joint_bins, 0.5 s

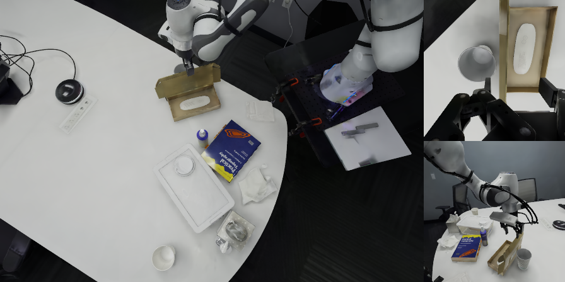R joints -29 32 1 -108 -4 142 -21, 564 -312 239, 1 -4 -100, 9 100 -4, 67. Camera 698 256 1096, -11 -26 -96, -92 39 0

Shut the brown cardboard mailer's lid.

131 143 128 127 126 144 133 193
